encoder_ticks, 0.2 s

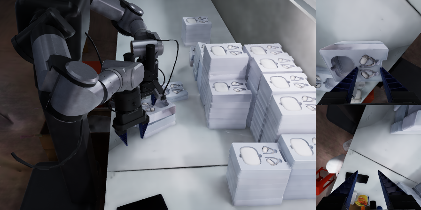R joints -45 -83 62 -138 -62 75 -139, 231 -269 152, 1 1 -100, 86 51 1, 63. L joints -63 23 -65 -94 59 87 69, 286 -27 102, -2 -12 -99, -85 -51 8, 64. Camera 266 -1056 935, 5 78 -62, 100 -7 0
1533,1105,2749,477,1346,2901,463,63,1332,2308,1308,984,2715,3036,2832,64

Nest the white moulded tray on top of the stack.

1533,1105,2749,477,1346,2901,463,63,1332,2298,1306,991,2712,3034,2831,55
